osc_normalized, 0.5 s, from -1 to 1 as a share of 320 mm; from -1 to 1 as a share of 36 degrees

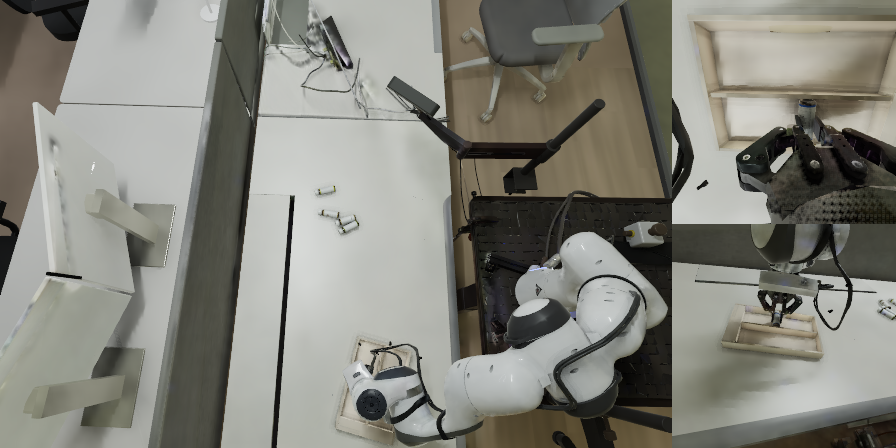R 559 279 29, -2 -2 -100, 25 97 -2, 23. Camera 649 151 1325, 0 -30 -95, -100 -1 0

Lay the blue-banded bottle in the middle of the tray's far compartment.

[-0.007, -0.005, 0.002, 0.012, -0.013, 0.004, 1.00]
